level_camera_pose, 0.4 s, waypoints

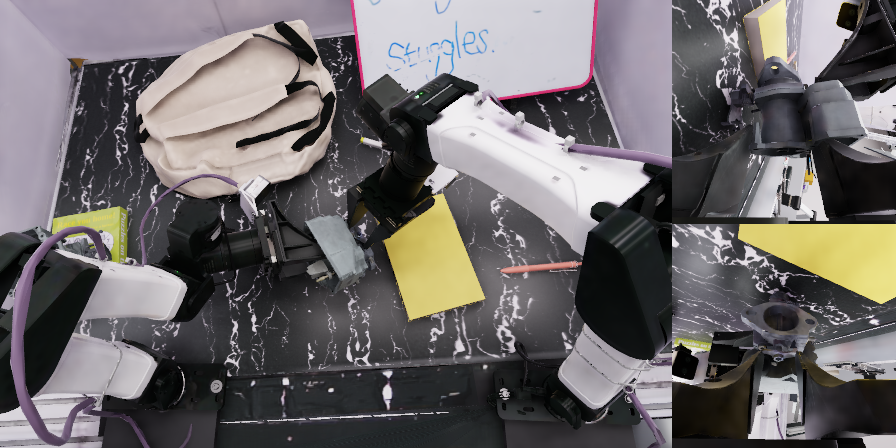R -1 604 223, -27 95 -17, 65 4 -76, 37. L -78 636 194, 92 27 28, 27 -96 3, 63. Camera 717, -7 93 36, 100 8 0
R500651306473595483565504424037 L480659299592527528527404503063

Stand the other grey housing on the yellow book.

R499652306475595485564505423000 L480659299592527528527404503022
